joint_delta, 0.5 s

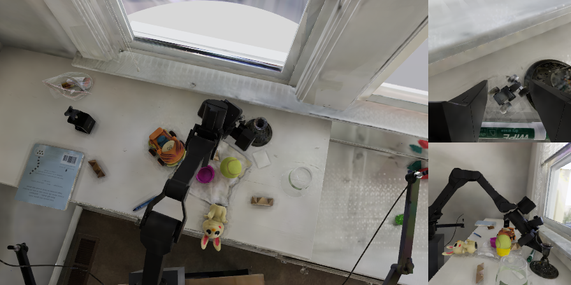R joints -24 128 85 1 15 13, 509 -271 45, 55 -52 -65, -69 -73 1, 39. Camera 118 -185 1072, 29 -1 -96, -6 -100 -1

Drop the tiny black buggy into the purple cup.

R490227324395421438461
